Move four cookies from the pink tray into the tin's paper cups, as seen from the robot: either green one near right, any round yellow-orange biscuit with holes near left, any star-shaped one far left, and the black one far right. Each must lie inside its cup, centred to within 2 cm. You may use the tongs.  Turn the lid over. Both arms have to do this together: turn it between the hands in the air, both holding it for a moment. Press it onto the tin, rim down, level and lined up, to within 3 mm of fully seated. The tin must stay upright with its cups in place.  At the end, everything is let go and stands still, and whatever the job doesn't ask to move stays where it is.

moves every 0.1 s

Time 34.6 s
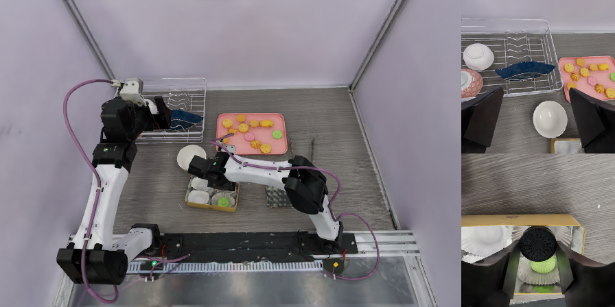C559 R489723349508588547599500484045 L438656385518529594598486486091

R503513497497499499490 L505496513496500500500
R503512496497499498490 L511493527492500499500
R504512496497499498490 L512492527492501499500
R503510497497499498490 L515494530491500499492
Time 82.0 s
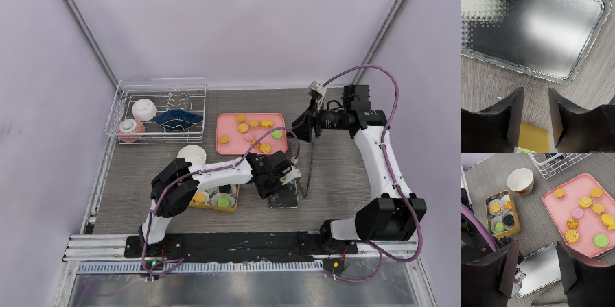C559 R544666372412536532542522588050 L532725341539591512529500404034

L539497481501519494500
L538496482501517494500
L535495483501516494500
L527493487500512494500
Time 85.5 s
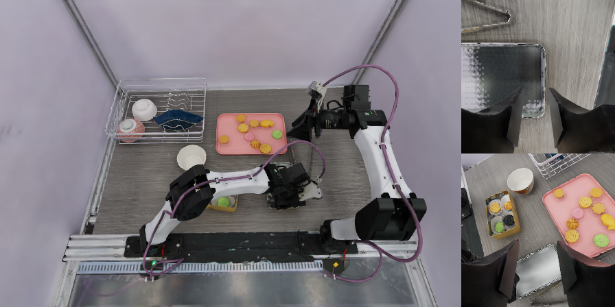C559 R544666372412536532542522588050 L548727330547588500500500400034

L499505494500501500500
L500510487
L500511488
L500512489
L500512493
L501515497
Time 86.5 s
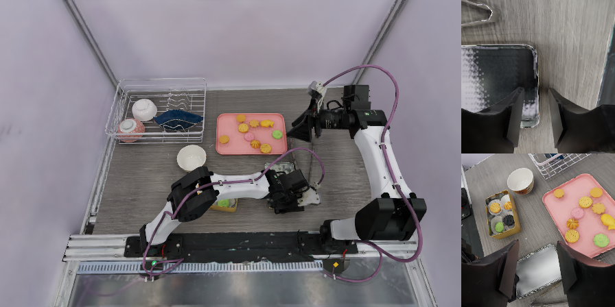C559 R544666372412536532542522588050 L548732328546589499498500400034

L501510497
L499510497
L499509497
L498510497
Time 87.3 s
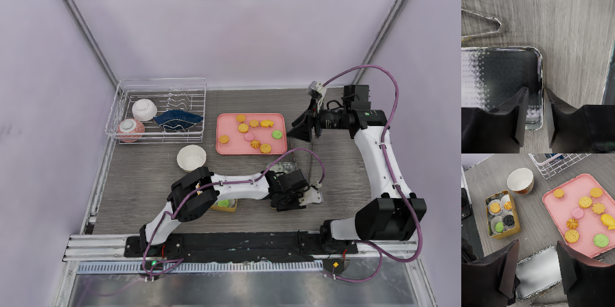C559 R544666372412536532542522588050 L550732329550586502499502400013

L491509493497500504478
L490510494497501505500
L490510494497501505500
L490509494497501505500
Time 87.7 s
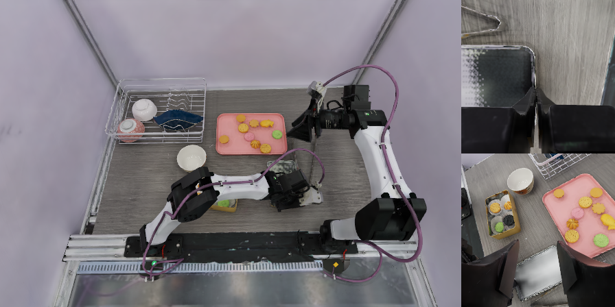C559 R544666372412536532542522588050 L550732329551586502500502400002

L490494494497501505499
L490479494497501505499
L490475494497501505499
L484463498501503506499
L483451503506505505499
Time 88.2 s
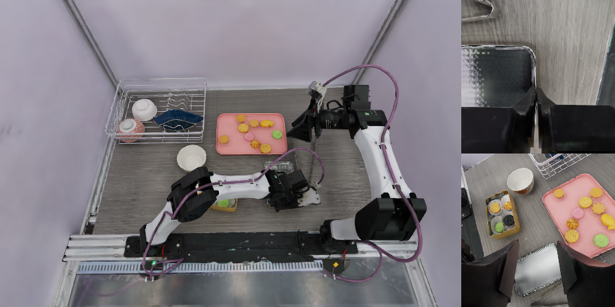C559 R544666372412536532542522588050 L546732328544590500499500400002

L484445507509506503499
L479443514515509503499
L477441521521512502499
L475442526525514502499
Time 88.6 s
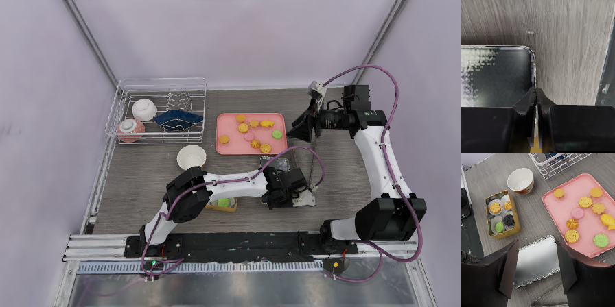C559 R544666372412536532542522588050 L539726330536593505492508401002

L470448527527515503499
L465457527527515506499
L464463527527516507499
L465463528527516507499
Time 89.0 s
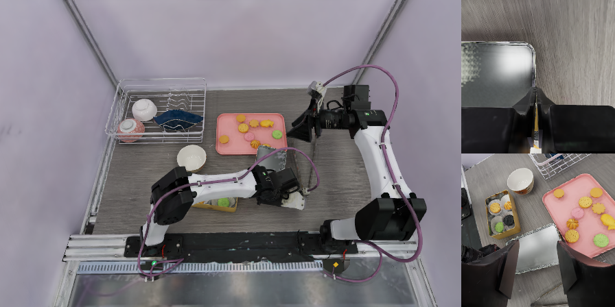C559 R544666372412536532542522588050 L527721335529594519477526406001

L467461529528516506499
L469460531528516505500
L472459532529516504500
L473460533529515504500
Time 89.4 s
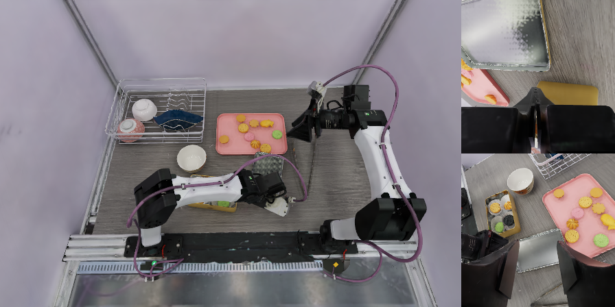C559 R544666372412536532542522588050 L515718340523591534459541418000

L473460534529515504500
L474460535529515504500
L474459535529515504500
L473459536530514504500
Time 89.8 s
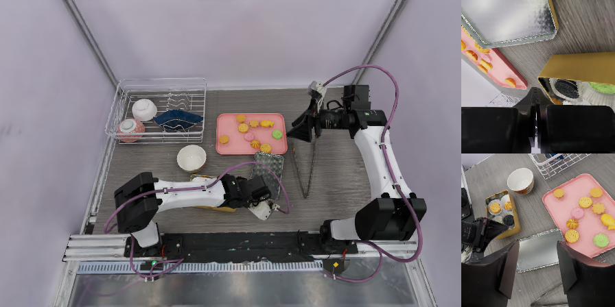C559 R544666372412536532542522588050 L505715346522585548443552436000

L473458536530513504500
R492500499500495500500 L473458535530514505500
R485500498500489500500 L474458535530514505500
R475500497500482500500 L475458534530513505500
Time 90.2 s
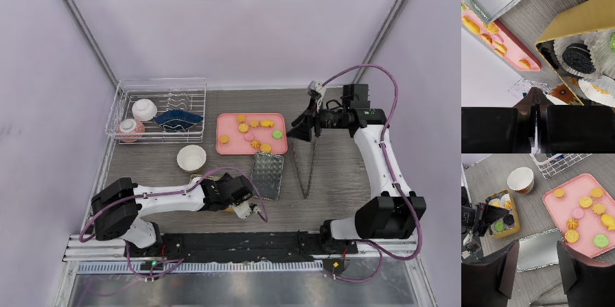C559 R544666373412537530539521589050 L493712353523575562430557457000

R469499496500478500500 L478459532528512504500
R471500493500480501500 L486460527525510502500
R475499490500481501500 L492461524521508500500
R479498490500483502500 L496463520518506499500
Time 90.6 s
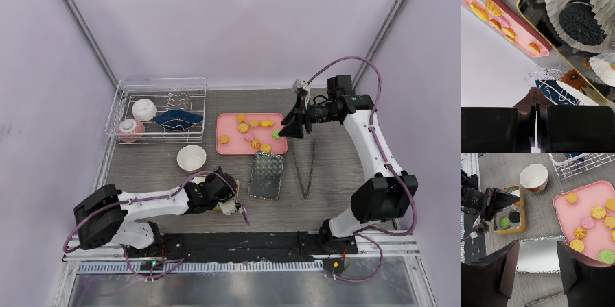C559 R536666373409538514523521595050 L487709358526566571423559474000

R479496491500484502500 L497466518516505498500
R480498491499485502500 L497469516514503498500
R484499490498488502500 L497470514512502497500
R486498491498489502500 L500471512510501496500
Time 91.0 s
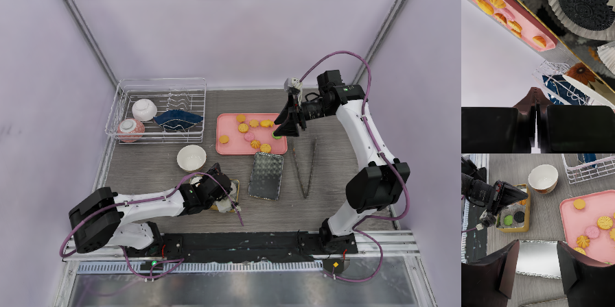C559 R532666373408538504512520597050 L485708360528561574421558482000

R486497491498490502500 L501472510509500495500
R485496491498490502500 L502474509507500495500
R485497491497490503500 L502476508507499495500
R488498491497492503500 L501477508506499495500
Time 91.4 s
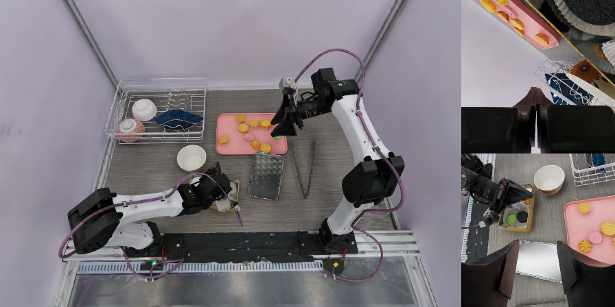C559 R529666373408539498505519598050 L485706361529560575421559484000

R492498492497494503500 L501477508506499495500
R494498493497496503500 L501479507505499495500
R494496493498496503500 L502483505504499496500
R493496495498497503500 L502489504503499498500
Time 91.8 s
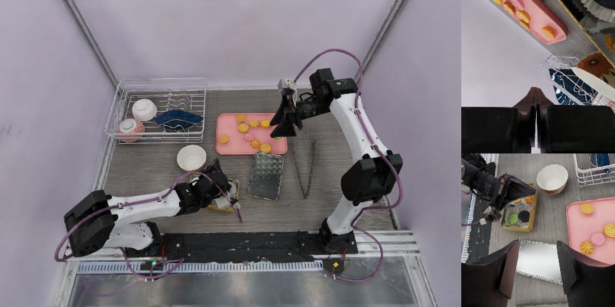C559 R529667372408538495503520598050 L485703362531556577423562486000

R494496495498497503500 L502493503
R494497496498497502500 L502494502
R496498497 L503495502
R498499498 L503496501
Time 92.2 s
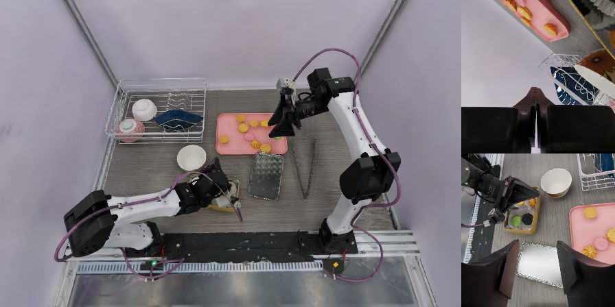C559 R527666371407536493500521598050 L485701362531555578423563486000

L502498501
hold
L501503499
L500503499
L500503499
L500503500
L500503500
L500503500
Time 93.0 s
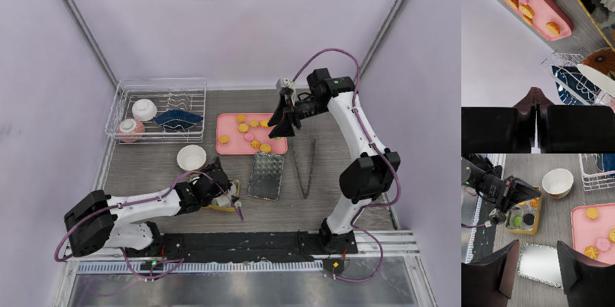C559 R527666371407536492500522598050 L486700363531554578424563486000

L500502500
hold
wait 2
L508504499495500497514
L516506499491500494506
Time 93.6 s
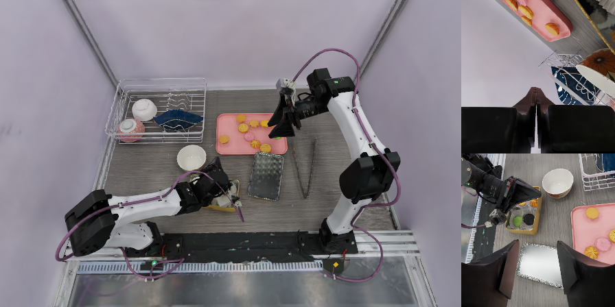C559 R527666371407536492500522598050 L486701363530555578424563485005

L526511499485500490507
L532515497480499487500
L534520493476499487505
L533524489473498487500
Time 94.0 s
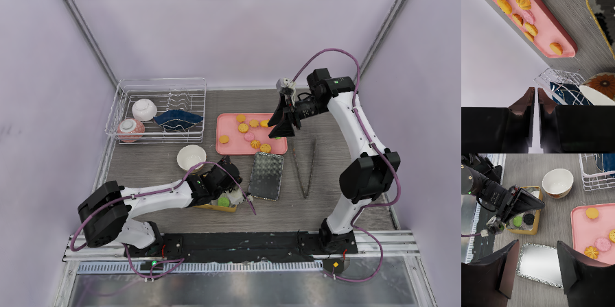C559 R527666371407536492500522598050 L496703365535562570432569474007

L532526484471497488505
L531528481470497489500
L530528478470496490505
L528529476470495491500
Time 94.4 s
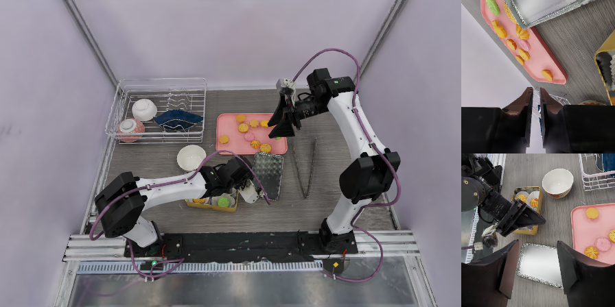C559 R527666371407536492500522598050 L505708363540572557441568455012

L526528473469494492506
L525527472469493492500
L524526470469493493506
L522526469469492494500
